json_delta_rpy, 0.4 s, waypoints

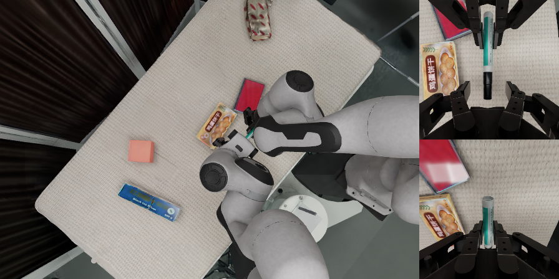R 377 -85 89, -1 34 -94, -100 0 1, 15. L 377 -1 89, 0 -34 -94, -100 0 0, 55. Camera 385 109 1190, 7 -7 -99, -74 -68 0

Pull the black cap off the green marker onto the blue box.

{"right": {"position": {"x": 0.1, "y": 0.0, "z": -0.1}, "grip": 0.00}, "left": {"position": {"x": -0.8, "y": -5.0, "z": -2.9}, "rotation": {"roll": -0.1, "pitch": 0.6, "yaw": 0.0}, "grip": 0.13}}
